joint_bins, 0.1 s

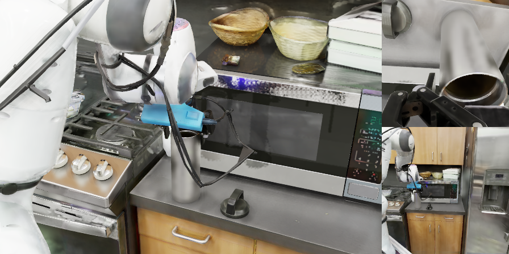R joints -7 19 37 -125 -18 158 6, 549 325 171, 24 19 -95, -58 82 2, 89. Camera -93 -521 780, 54 69 -47, 79 -62 0

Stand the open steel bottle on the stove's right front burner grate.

127 128 129 128 127 129 128 255
